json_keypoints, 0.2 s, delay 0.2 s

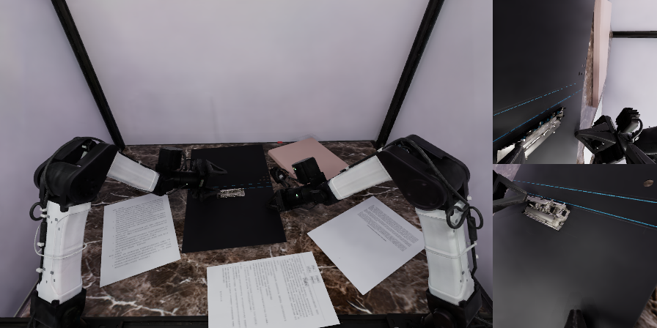R 374 -60 15, 30 72 -63, 55 -67 -50, 0. L 442 108 58, 33 -86 -39, 14 -36 92, 80. Camera -185 2 657, 77 1 -64, 0 -100 -2
{"right": {"points": [338.7, -146.0, 90.5, 368.8, -53.1, 20.0, 379.9, -66.5, 10.0]}, "left": {"points": [402.7, 211.1, 104.8, 449.2, 89.8, 104.1, 435.5, 126.0, 12.3]}}

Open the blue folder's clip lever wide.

{"right": {"points": [330.4, -153.1, 75.9, 355.2, -65.4, -2.8, 365.5, -79.5, -12.7]}, "left": {"points": [397.4, 248.7, 159.6, 443.8, 127.5, 153.7, 426.7, 166.2, 63.6]}}
